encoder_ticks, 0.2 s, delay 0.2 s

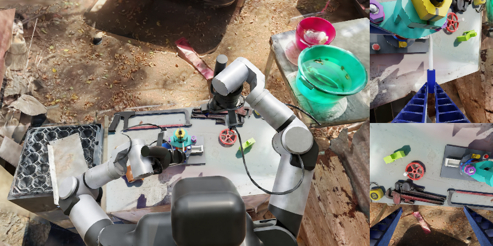R joints -112 -49 77 -62 -105 95 122, 484 -143 323, 0 0 -100, -15 99 0, 103. L joints -51 50 -30 -132 71 85 9, 326 21 231, 25 -50 -83, -1 -86 51, 13. Camera 18 17 1204, 44 -1 -90, -6 -100 -2
778,1491,2927,1347,858,3129,3440,103,1464,2612,1707,548,2851,3018,2155,13

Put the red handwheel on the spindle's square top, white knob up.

830,1458,2946,1321,876,3080,3486,103,1436,2595,1691,568,2848,3031,2151,0
